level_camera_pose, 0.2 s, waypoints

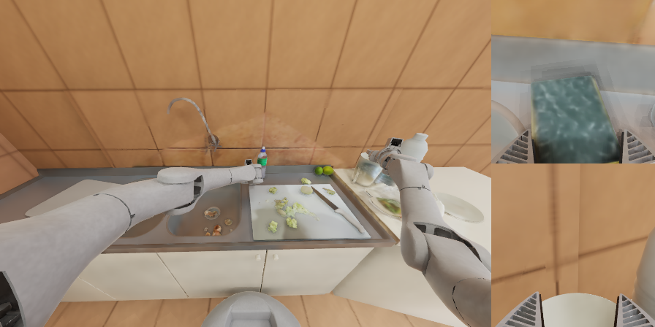R 751 377 695, 54 27 80, 83 0 -56, 71. L 2 594 728, -11 68 72, 99 0 14, 80. Base. Camera 611, 0 54 84, 100 0 0
R688594424554527580583500444071 L500649432489568572599500514080 B500500500

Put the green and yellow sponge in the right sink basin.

R686593423552528581584499446067 L501648431489568572599500514076
